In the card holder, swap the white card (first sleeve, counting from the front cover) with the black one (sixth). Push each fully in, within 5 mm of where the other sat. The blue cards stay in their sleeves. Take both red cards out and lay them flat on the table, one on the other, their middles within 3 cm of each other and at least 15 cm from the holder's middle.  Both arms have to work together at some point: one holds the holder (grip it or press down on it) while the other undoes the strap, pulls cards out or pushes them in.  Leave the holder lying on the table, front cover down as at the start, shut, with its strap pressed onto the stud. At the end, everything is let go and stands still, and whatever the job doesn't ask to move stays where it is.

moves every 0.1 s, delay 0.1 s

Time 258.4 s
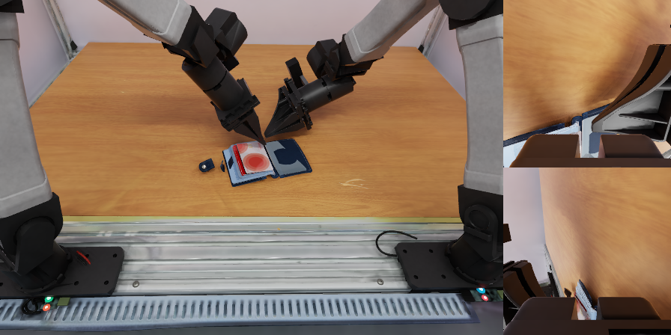C546 R510600371412543479540590518000 L509595365552585511582447522000

R494509498496498501500
R494508499497498501500
R494507499497498501500
R494507499497498501500
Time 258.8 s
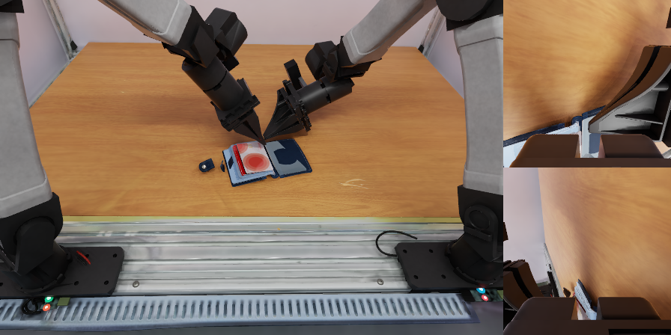C546 R510601371412543478540590517000 L509595365552585511582447522000

R495506499497498501500
R497503499
hold
hold
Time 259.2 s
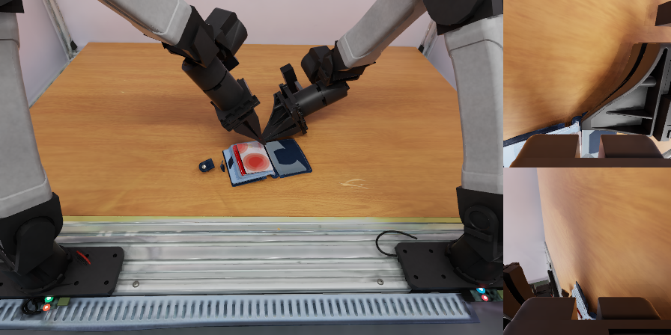C546 R508602371412542475539591516000 L509595365552585511582447522000

hold
hold
hold
hold
